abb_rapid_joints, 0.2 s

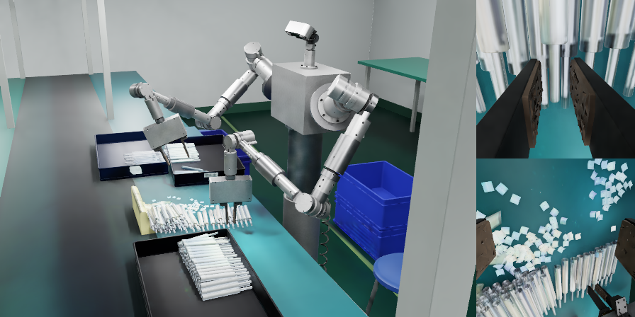R joints 156 -110 -64 -64 4 138 123, 442 -144 182, -35 8 -93, -91 21 36, 77. L joints 54 100 -46 -101 -32 107 27, 322 145 28, 0 0 -100, -98 20 0, 18. Camera 853 1677 856, -32 -88 -34, -94 34 0
T_ROB_R: MoveAbsJ [156.0,-109.7,-64.3,-63.8,3.7,137.9,122.9], vmax, fine, tool0;
T_ROB_R: g_MoveTo 77.0;
T_ROB_L: MoveAbsJ [54.4,99.7,-46.5,-100.8,-32.4,107.5,27.3], vmax, fine, tool0;
T_ROB_L: g_MoveTo 18.0;

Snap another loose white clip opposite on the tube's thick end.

T_ROB_R: MoveAbsJ [155.8,-109.7,-64.5,-63.9,3.6,137.8,123.1], vmax, fine, tool0;
T_ROB_R: g_MoveTo 77.8;
T_ROB_L: MoveAbsJ [54.3,99.8,-46.8,-100.9,-32.6,107.9,26.9], vmax, fine, tool0;
T_ROB_L: g_MoveTo 16.9;
